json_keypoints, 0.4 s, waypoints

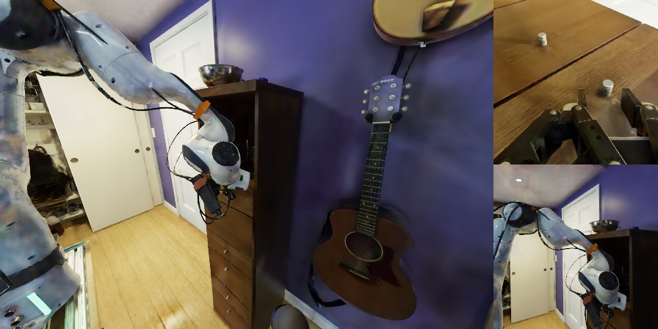R 552 -89 168, 42 61 -67, -5 76 65, 39. Camera 163 -601 489, 69 66 -30, 69 -73 0
{"arm": {"points": [501.6, -161.8, 249.2, 553.3, -111.2, 149.1, 550.2, -66.6, 187.4]}}

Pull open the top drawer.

{"arm": {"points": [504.9, -143.3, 235.6, 552.4, -89.2, 135.1, 550.1, -45.5, 175.1]}}
